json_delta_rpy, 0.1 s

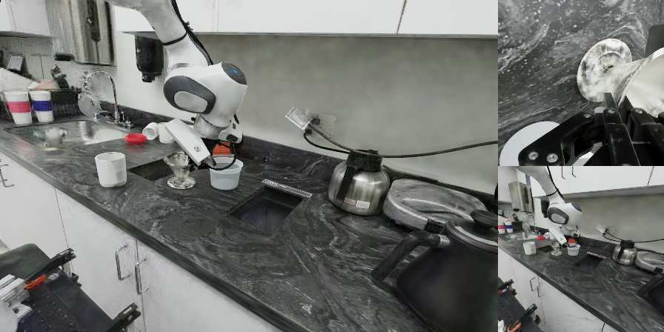R 535 48 73, 13 53 -84, 0 85 53, 8. Camera 11 -469 369, 80 47 -36, 54 -84 8

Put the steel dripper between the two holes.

{"arm": {"grip": 0.00}}
